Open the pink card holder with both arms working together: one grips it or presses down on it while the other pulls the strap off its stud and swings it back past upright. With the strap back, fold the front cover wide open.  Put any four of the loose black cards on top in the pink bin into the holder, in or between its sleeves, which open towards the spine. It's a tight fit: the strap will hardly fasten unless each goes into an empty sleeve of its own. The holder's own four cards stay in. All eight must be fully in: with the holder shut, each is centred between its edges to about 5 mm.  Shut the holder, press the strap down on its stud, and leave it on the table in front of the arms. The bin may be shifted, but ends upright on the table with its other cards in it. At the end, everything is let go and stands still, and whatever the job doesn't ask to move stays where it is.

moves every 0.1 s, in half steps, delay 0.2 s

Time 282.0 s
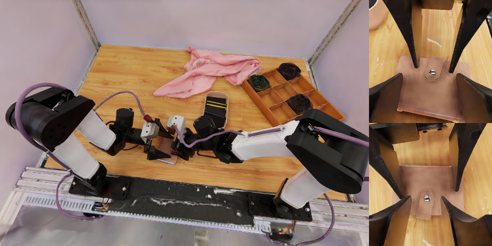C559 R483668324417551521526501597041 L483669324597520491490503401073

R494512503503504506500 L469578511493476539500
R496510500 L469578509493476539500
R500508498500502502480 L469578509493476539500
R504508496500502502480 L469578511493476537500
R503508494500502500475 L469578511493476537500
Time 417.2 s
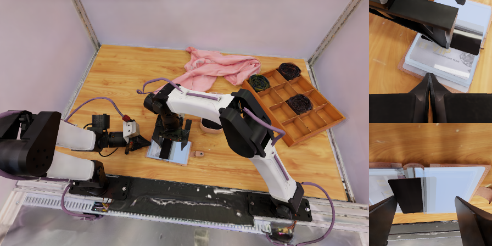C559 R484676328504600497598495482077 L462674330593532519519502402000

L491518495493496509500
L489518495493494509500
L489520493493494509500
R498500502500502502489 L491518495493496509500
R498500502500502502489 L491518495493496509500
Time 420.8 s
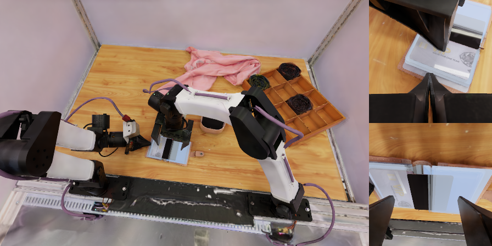C559 R482675329492600501598509481087 L462674330593532519519502402000

R533500487495500484500 L491518495493496509500
R529486489495500484500 L491518495493496509500
R531488489495500484500 L491520493493496509500
R535488489495500484500 L491518495493494509500
R537492489495500484500 L491518495493494509500
R541494488495500484500 L491518493493494509500
R541496488495498484500 L489520493493494509500
R541500486495498484500 L489520493493494509500
R543504484492498483500 L489520493493494509500
R541506482492498483500 L491520493493496509500
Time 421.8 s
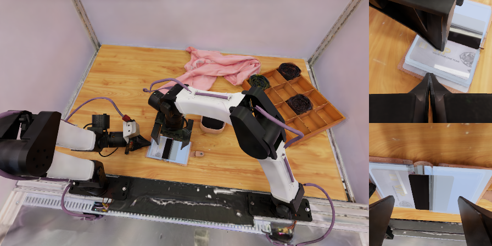C559 R482674329491600501598509481087 L462674330593532519519502402000

R539504484495498484500 L491520493491496509500
R539504484495498484500 L491520493491496509500
R539504484495498484500 L491520493493496509500
R539504484495498484500 L491518495493496509500
R539504484495498484500 L491518495493494509500
R539504484495498484500 L491518495493494509500
R537504485495498484500 L489518495493494509500
R535504487495498484500 L489520493493494509500
R529484487495500484500 L489520493493494509500
R523466488495500484500 L491520493493496509500
R527468488495500484500 L491520493491496509500
R517470492497500492500 L491520493491496509500
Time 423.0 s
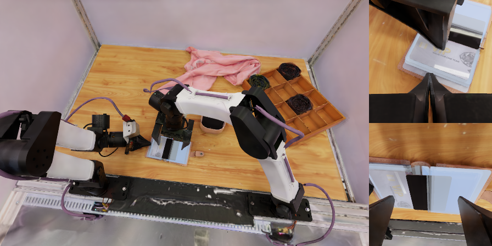C559 R485674328495600500598505481087 L462674330593532519519502402000

R514480495 L491520493493496509500
R512486495 L491518495493496509500
R510490495 L491518495493494509500
R508492495 L491518495493496509500
R504492498 L489518495493494509500
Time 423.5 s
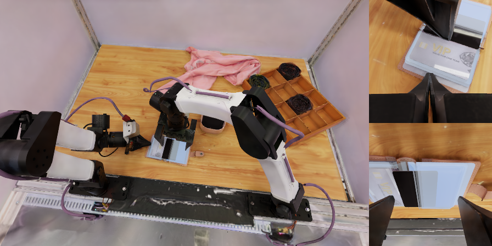C559 R487674327499600499598501481088 L462674330593532519519502402000

R500490500 L489520493493494509500
R498486500 L491518495493496509500
R496482502 L491518495493496509500
R496482502 L491520493493496509500
R496482502 L491518495493494509500
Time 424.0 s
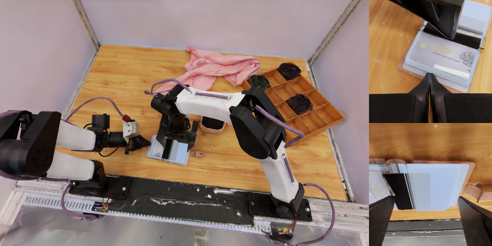C559 R488675326501600498598499482088 L462674330593532519519502402000

R496482502 L491518495493496509500
R496482502 L491518493493494509500
R496482502 L489520493493494509500
R494484505 L489518495493494509500
R494486505 L489520493493494509500
R494490503 L491520493493496509500
R496494502 L491520493491496509500
R496496502 L491520493491496509500
R496496502 L491520493493496509500
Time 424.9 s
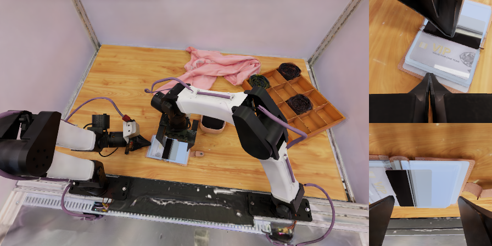C559 R488673327499600499598501481088 L462674330593532519519502402000

R496496502 L491518495493496509500
R496498502 L491518495493496509500
L491518495493494509500
L489518495493494509500
L489518495493494509500
L489520493493494509500
R500506498 L491518493493496509500
R498510498 L491518493493496509500
R498514498 L491520493493496509500
R498518498 L491518495493496509500
R498524496498500502500 L491518495493496509500
R498528496 L491518495493496509500
R500528496 L491518495493494509500
R503528492 L491518495493494509500
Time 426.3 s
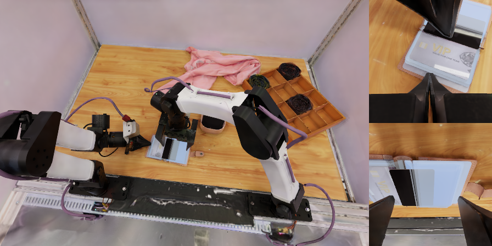C559 R487673328497600500598502481088 L462674330593532519519502402000

R507528489 L489518495493494509500
R509526487496500496500 L489520493493494509500
R509526487496500496500 L489520493493494509500
R509526487496500496500 L491520493493496509500
R507522489 L491520493491496509500
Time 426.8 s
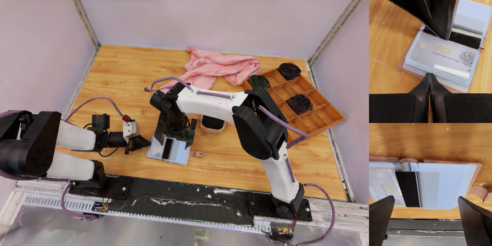C559 R486674328497600501598503481088 L462674330593532519519502402000

R501514494 L491520493491496509500
R500510496 L491520493493494509500
R500508496 L491518495493496509500
R502508496 L491518495493494509500
R502506496 L489520493493494509500
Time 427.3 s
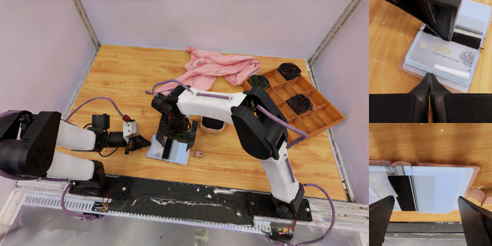C559 R487676327497600500598503481088 L462674330593532519519502402000

R502504498 L489518493493494509500
R502504498 L489520493493494509500
R502504498 L491520493491496509500
R502504498 L491520493493496509500
R502504498 L491520493491496509500
R502504500 L491518495493494509500
L491518495493496509500
L489518495493494509500
L489520493493494509500
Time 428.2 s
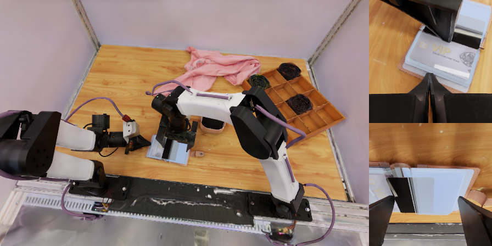C559 R487676327498600499598502481088 L462674330593532519519502402000

L491518495493496509500
R500498500500500500490 L491518495493496509500
R498498500500500500490 L491520493493494509500
R498498500500500500493 L491518495493496509500
L491518495493494509500
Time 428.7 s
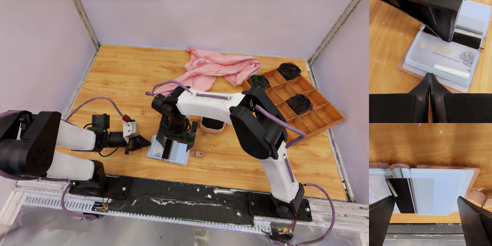C559 R488676327498600499598502481079 L462674330593532519519502402000

L489520493493494509500
R496498502 L489518495493494509500
R496498502500500500490 L489520493493494509500
R496498502500500502490 L491520493491496509500
R496498504500500502492 L491520493493496509500
R494498505 L491520493493496509500
R494498505 L491518495493496509500
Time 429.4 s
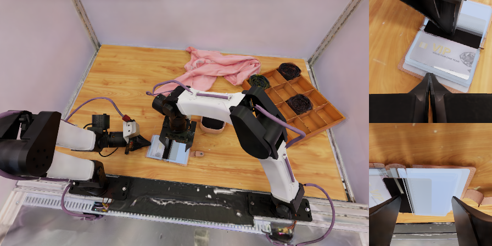C559 R489676327499600498598500481070 L462674330593532519519502402000

R492498503 L491518493493496509500
R494498503 L491518493493496509500
R494498503 L491518495493496509500
R494498505 L491518495493496509500
R494498503 L491518495493494509500
R494498503 L491518495493494509500
R494500503 L489518495493494509500
R496500502 L489520493493494509500
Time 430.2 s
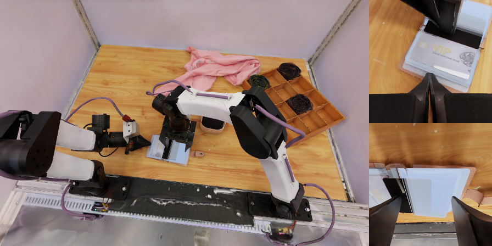C559 R488676327499600498598501481070 L462674330593532519519502402000

R496500502 L489520493493494509500
R496500502 L491520493493496509500
R496500502 L491520493491496509500
R496500502 L491520493491496509500
R496500502 L491520493493496509500
R496500502 L491518495493494509500
R496500502 L491518495493496509500
R496500502 L491520493493494509500
R496500502 L489520493493494509500
R496500502 L489520493493494509500
R496500502 L489520493493494509500
L491520493491496509500
L491520493491496509500
L491520493491496509500
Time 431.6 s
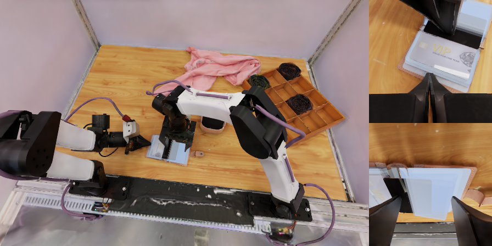C559 R488676327499600498598501481070 L462674330593532519519502402000

L491518495493496509500
L491518495493494509500
L491518495493494509500
R506500499 L491518495493494509500
R514500495499500492500 L489520493493494509500
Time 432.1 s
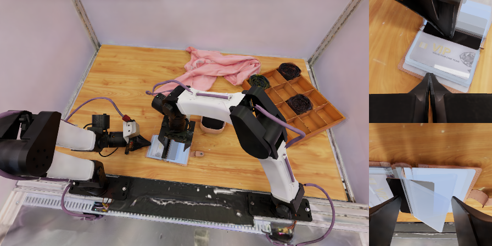C559 R486676328495600499598505481069 L462674330593532519519502402000

R519500492497500490500 L489520493493494509500
R519502492497500490500 L489520493493494509500
R519502492497500490500 L491520493493496509500
R517502492497500492500 L491520493491496509500
R516502495497500492500 L491520493491496509500
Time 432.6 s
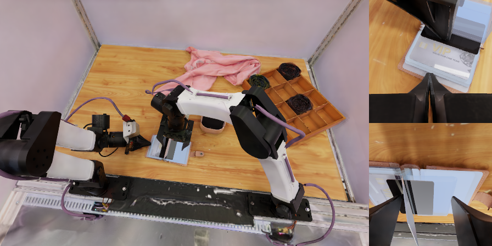C559 R485676328494600500598506481069 L462674330593532519519502402000

R514502495497500494500 L491520493493496509500
R510500495 L491518495493496509500
R506502495 L491518495493496509500
R504502498 L491518495493496509500
R504502498 L489518495493494509500
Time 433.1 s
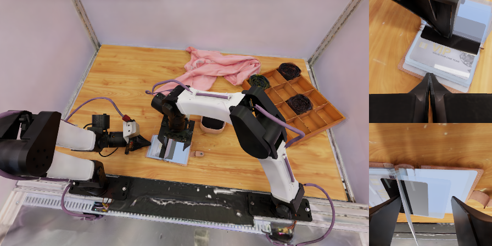C559 R487676328497600499598503481069 L462674330593532519519502402000

R504502498 L491518495493496509500
R504500498 L491518495493496509500
R504500498 L491518495493496509500
R504500498 L491518495493496509500
R504502498 L491518495493494509500
L491518495493494509500
R502488498 L489518495493494509500
R500474496 L489520493493494509500
R496474498500500498510 L489520493493494509500
R486476501502500502510 L491520493493496509500
R476480504503500506517 L491520493491496509500
R474488502503500506510 L491520493491496509500
R474498500503500506507 L491520493493496509500
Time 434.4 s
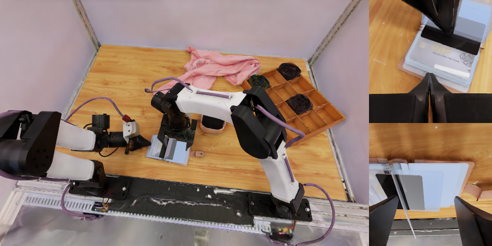C559 R488673327500600498598500481081 L462674330593532519519502402000

R474504500503500506500 L491518495493496509500
R478504500503500506500 L491518495493496509500
R478502504503500508500 L491518495493496509500
R478498504503502508500 L491518495493496509500
R478496504503502508500 L491518495493496509500
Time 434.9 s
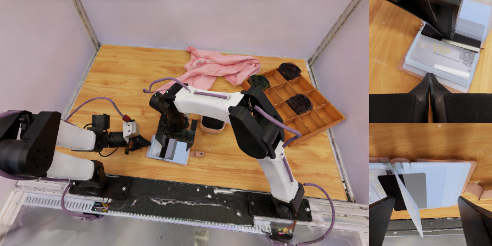C559 R488674327501600498598498482087 L462674330593532519519502402000

R478496506503502508500 L491518495493496509500
R478496504503502508500 L489518495493494509500
R478496504503500508500 L489518495493494509500
R480496504503500508500 L491518495493496509500
R484498503503500506500 L491518495493496509500
R488498503 L491518495493496509500
R492500501 L491518495493496509500
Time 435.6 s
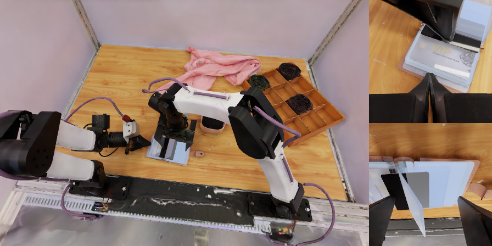C559 R486674327500600499598500482087 L462674330593532519519502402000

R496500500 L491518495493496509500
L489518495493496509500
L491518495493496509500
L491518495493496509500
L491518495493494509500
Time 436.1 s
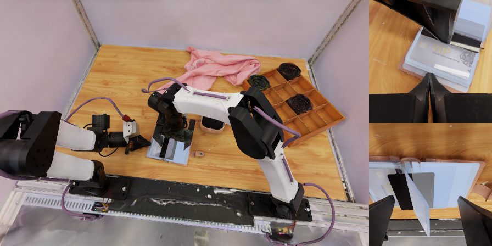C559 R485674328498600499598502481087 L462674330593532519519502402000

R500506498498500502500 L489518495493494509500
R498510498 L489518495493494509500
R498514498500500504500 L489520493493494509500
R500520496 L491518493493496509500
R503520494 L491518493493496509500
R507516493 L491520493491494509500
R507512493 L491518495493494509500
R511512491 L491518495493494509500
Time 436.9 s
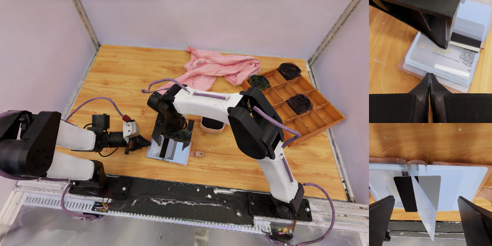C559 R483675328495600501598505481087 L462674330593532519519502402000

R511512491 L489520493493494509500
R511512491 L489520493493494509500
R509508491 L489520493493494509500
R506504495 L491520493491496509500
R504502498 L491520493491496509500
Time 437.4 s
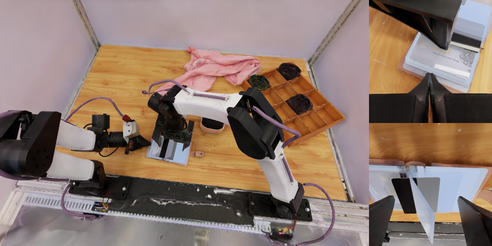C559 R484676328496600500598504481087 L462674330593532519519502402000

L491520493491494509500
L491518495493494509500
R502500500500500502496 L491518495493494509500
L489520493493494509500
L489520493493494509500
L489520493493494509500
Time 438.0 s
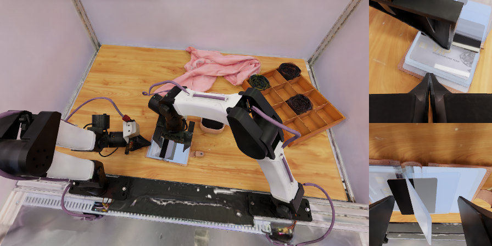C559 R485676327497600499598503481085 L462674330593532519519502402000

L491520493491496509500
L491520493491496509500
R498496500500500502494 L491520493491496509500
R498496500500500502494 L491518495493494509500
R498496502 L491518495493494509500
R496496502 L489518495493494509500
R496496502 L489520493493494509500
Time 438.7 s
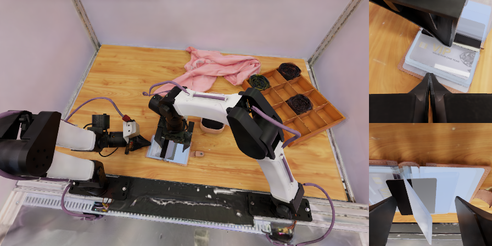C559 R485676327497600499598503481079 L462674330593532519519502402000

R496496502 L489520493493494509500
R496496502500500504494 L491520493493496509500
R496496502500500504494 L491520493491496509500
R496496502 L491520493491496509500
R494496505 L491518493493494509500
R494496505 L491518495493494509500
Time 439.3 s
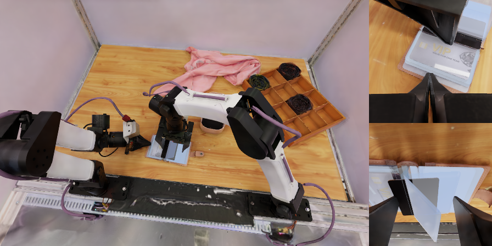C559 R485677327497600499598502481074 L462674330593532519519502402000

R494496505 L489518495493494509500
R494496505502500504495 L489520493493494509500
R494496503502500502495 L489520493493494509500
R494496505 L491520493493496509500
R494496505 L491520493491496509500
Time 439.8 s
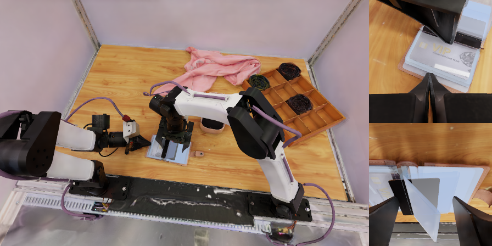C559 R485677327497600498598503481070 L462674330593532519519502402000

R494496505 L491520493491496509500
R494498505 L491520493493494509500
R496498504 L491518495493494509500
R496498504 L489518495493494509500
R496498504 L489520493493494509500
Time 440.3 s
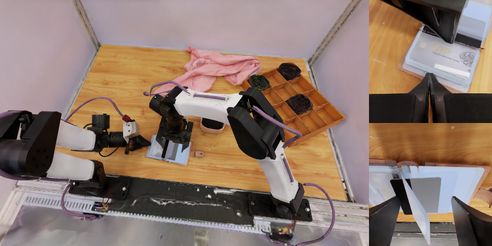C559 R485676327496600498598503481070 L462674330593532519519502402000

R496498504 L489520493493494509500
R496498502 L491520493493496509500
R496498502 L491520493491496509500
R496498502 L491520493491496509500
R496498502 L491520493493496509500
R496498502 L491518495493494509500
R496498502 L491518495493494509500
R496498502 L491518493493494509500
R496498502 L489520493493494509500
R496498502 L489520493493494509500
R496498502 L489520493493494509500
R496498502 L491520493491496509500
R496498502 L491520493491496509500
L491520493491496509500
L491518495493496509500
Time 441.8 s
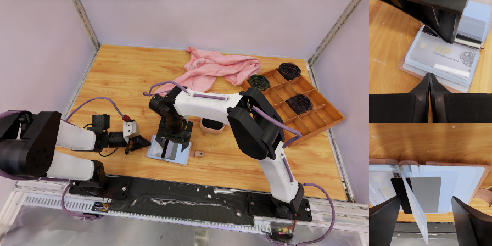C559 R485676327497600499598503481070 L462674330593532519519502402000

L491518495493496509500
L491518495493494509500
L491518495493494509500
L489518495493494509500
L489520493493494509500
L489520493493494509500
L491520493493496509500
L491520493491496509500
L491520493491496509500
R500500502500500502495 L491518493493496509500
R504500502500500502495 L491518495493496509500
R506500501500500502492 L491518495493496509500
R506500501500500502494 L491518495493496509500
R508500501500500504492 L491518495493496509500
